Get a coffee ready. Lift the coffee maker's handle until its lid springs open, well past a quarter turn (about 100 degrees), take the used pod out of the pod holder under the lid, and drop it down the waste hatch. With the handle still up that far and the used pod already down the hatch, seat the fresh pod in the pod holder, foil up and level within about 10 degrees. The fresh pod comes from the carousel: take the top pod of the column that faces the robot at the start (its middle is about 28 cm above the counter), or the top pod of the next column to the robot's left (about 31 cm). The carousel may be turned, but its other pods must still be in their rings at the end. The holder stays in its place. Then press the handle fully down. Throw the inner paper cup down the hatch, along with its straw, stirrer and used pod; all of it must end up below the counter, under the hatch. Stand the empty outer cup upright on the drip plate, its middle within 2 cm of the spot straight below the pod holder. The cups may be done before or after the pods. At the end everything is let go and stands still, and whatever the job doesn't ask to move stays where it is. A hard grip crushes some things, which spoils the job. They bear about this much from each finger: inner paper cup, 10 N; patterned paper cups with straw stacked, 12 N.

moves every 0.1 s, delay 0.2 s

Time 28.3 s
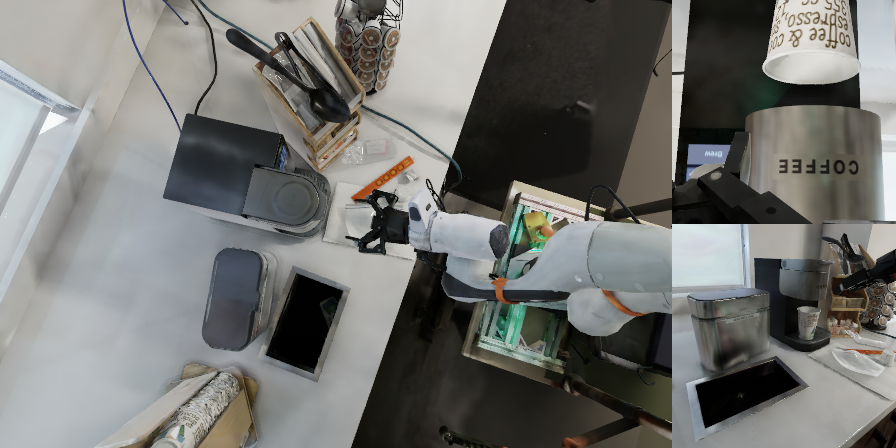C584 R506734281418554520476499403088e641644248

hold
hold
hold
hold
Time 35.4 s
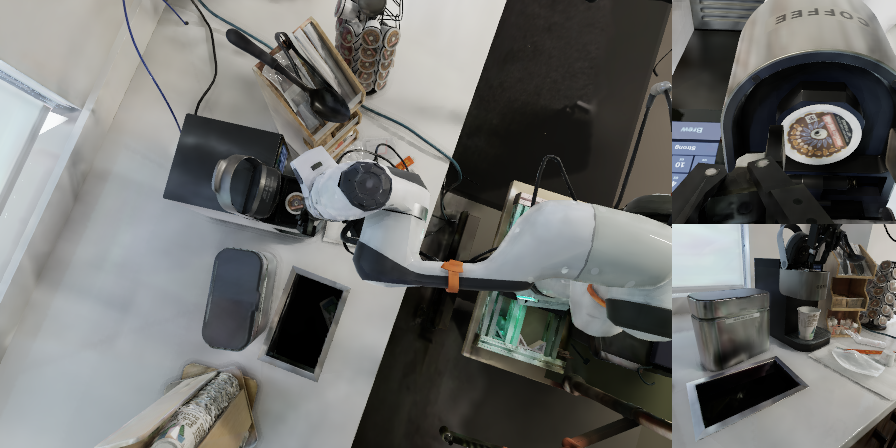C584 R480716286467594507478500403060e618649252

R492507506
R493504506
R493502506
R493502506
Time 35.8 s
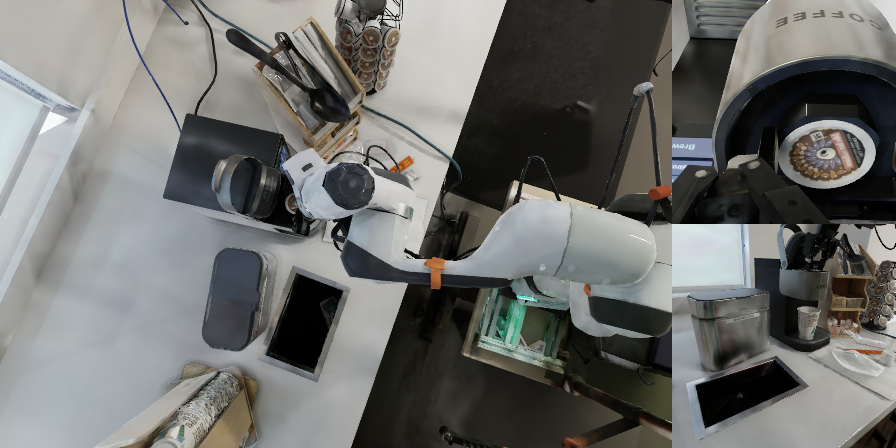C584 R478721286470595507477500403063e614651253

R493502506
R493502506
R493502505
R494502504
R496501501
hold
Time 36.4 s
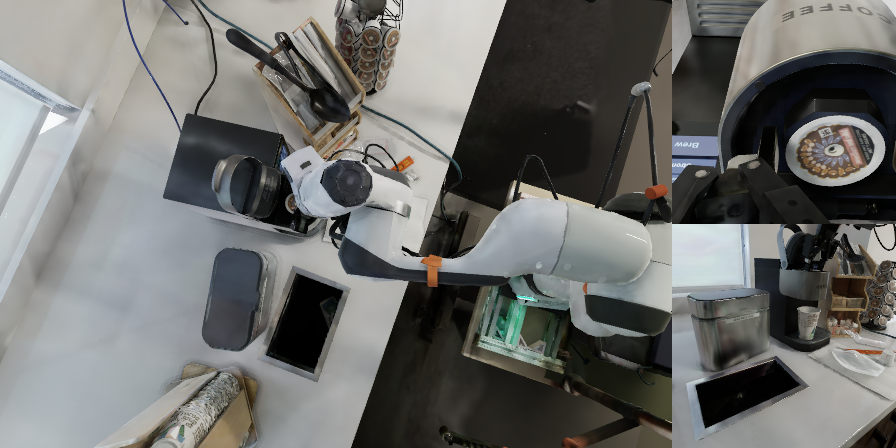C584 R477722288470595507477500403063e613652253

hold
R502500498
R502500498
R502500498
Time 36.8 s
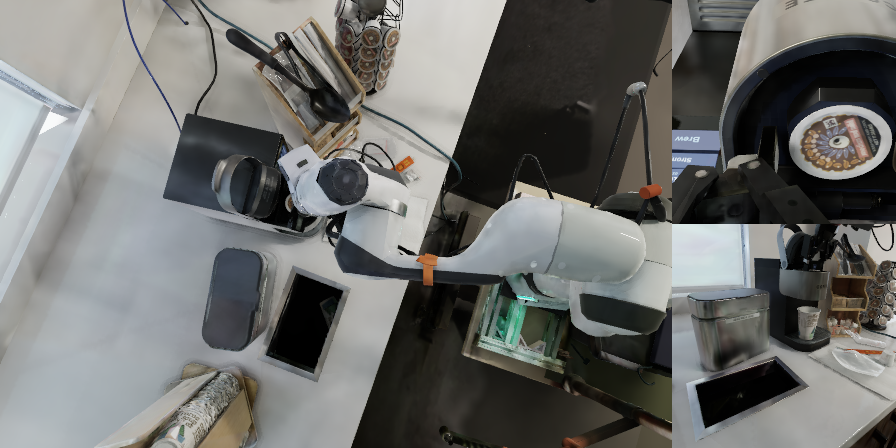C584 R475722288469595507477500403063e611653254

R502500499
R502500499
R502500499
R502500499
R502500499
R502500499500500500460
R502500499500500500460
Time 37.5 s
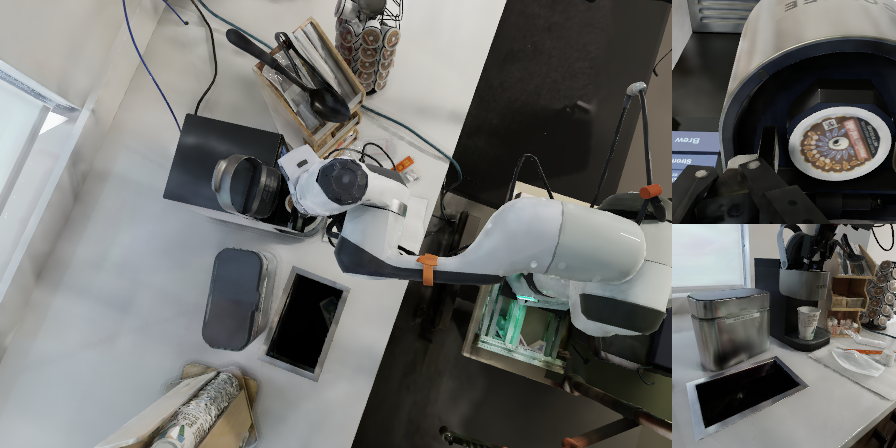C584 R476722288470595507477500403063e611653254

R502500499500500500460
R502502500500500499464
R501503497500500499470
R500504496500499499476
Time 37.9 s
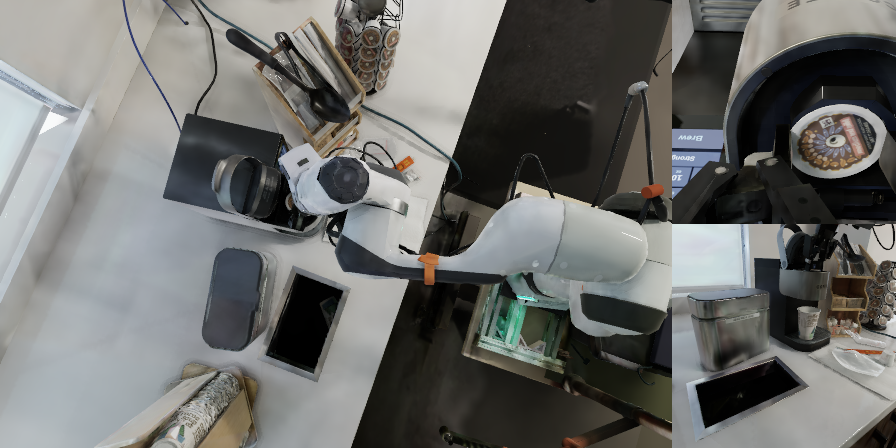C584 R476721289469595507476500403047e612652254

R500504498500500499476
R500504500501500499476
R500504500
R500504501
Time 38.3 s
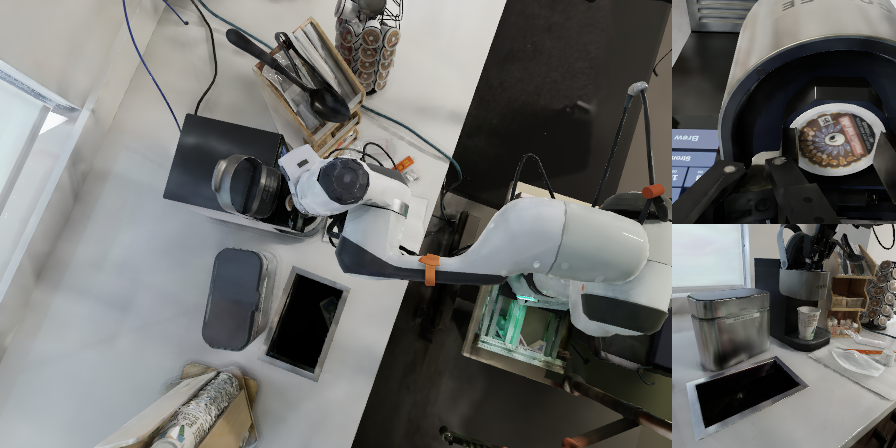C584 R476721288470595507477499403044e612652254

R500504501
R500504501
R501495501
R501486501
R501469501
R500453502
R500438500
R500429498
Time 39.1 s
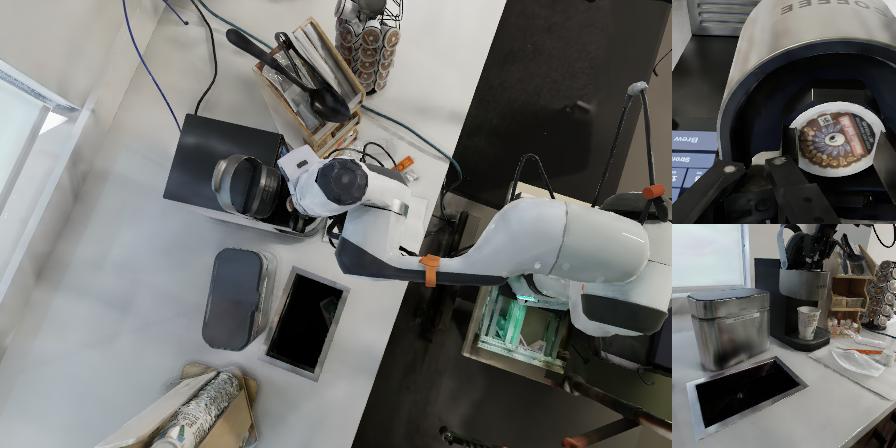C584 R477720287471596506478500403044e612652254

R504442473501497504490
R509458448501494505490
R514479427501490506490
R519493416502489506490
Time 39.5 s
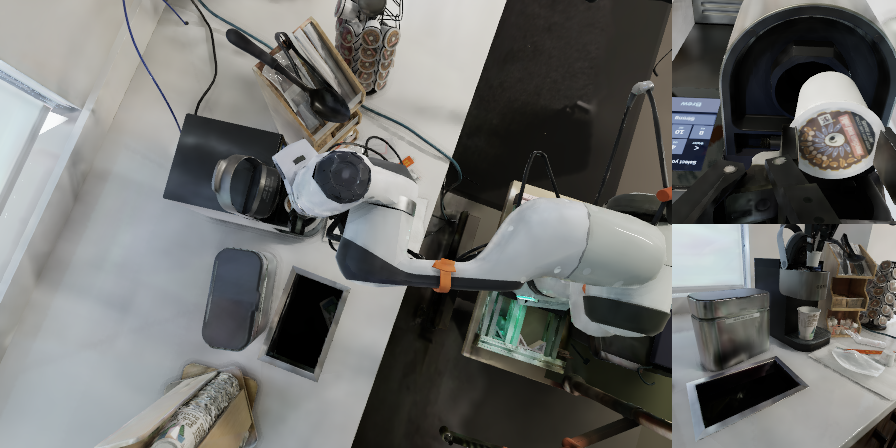C584 R477706283471596505480500402044e613652253

R518507417502489507490
R515516421502489509490
R510528428501489509490
R506536434501490509490
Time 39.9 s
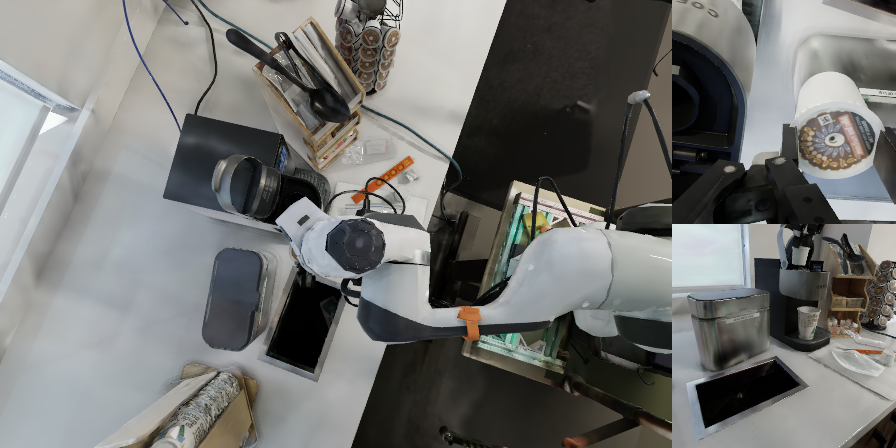C584 R480707256470595501494499400044e619649248

R502548445501492509490
R499556454501493510490
R497564469500496510490
R494571480500498509490
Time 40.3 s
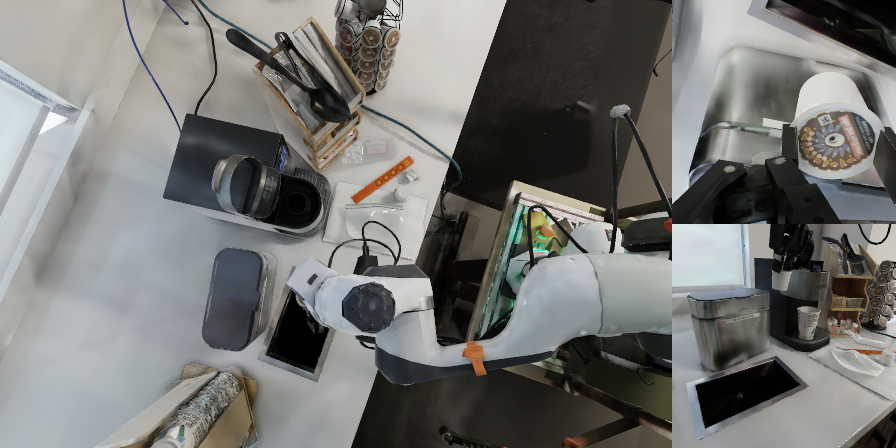C584 R483723234467594497508499400044e622648245

R491568490500500509490
R489562495499501509490
R488547498499502508490
R488534499499502508490
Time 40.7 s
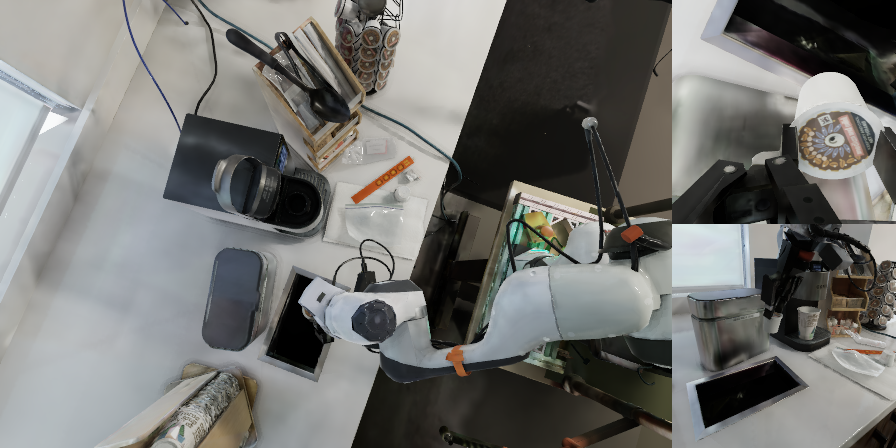C584 R484748226464593495513500401044e618649243

R487516500499502508490
R487504500499502507490
R488493501499502507490
R488487501499502506490
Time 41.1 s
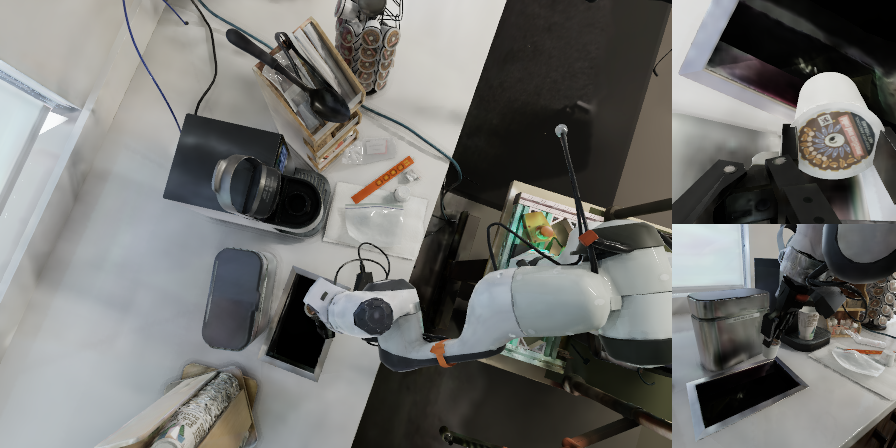C584 R484764225462592494514500401044e611652243

R489484501499503506490
R489484501499503506490
R489484502499503506490
R489484502500502506490
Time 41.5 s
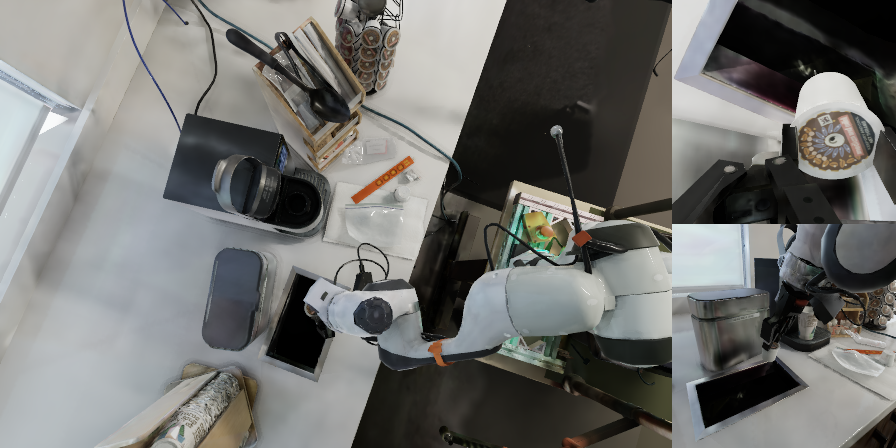C584 R484765224462592494514500401044e610653243

R492486502500502505490
R495489503500502503490
R497492503
R499495503
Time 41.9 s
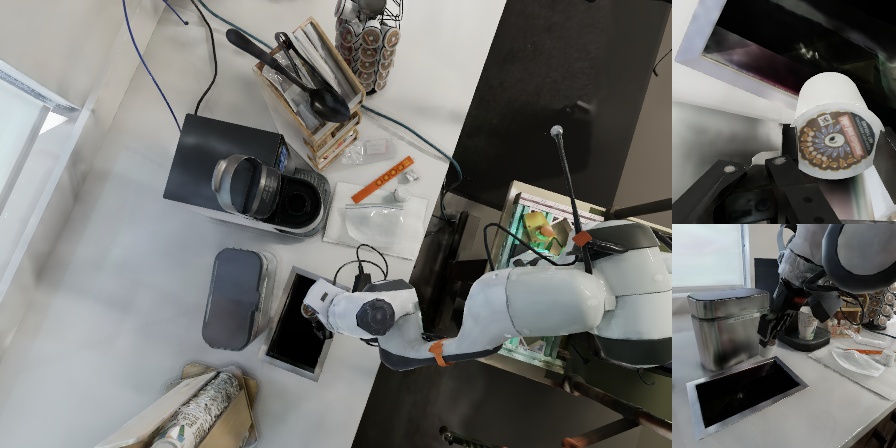C584 R481763224458590494513500401044e610653243

R500498502
hold
R501502500
R501502499
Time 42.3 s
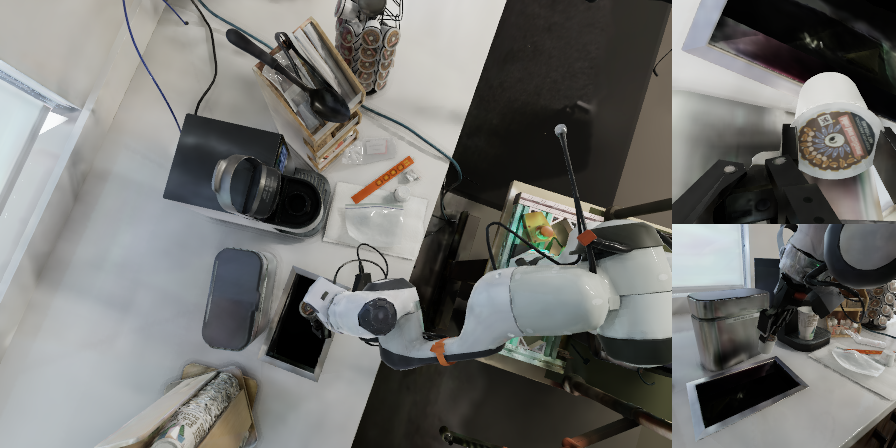C584 R480761225456590495511500401044e611652243

R501502499
R501502499
R501502500
R501502501
R501502501
R501502500
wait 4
R500500500500499500520
R500500500500499500520
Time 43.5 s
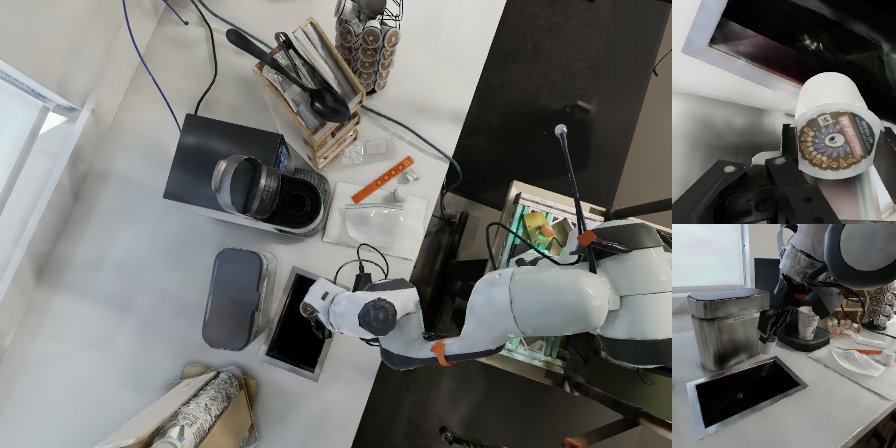C584 R481761225456590495511500401044e611652243

R500500500500499500520
R500500500500499500513
R500500500500499500505
hold
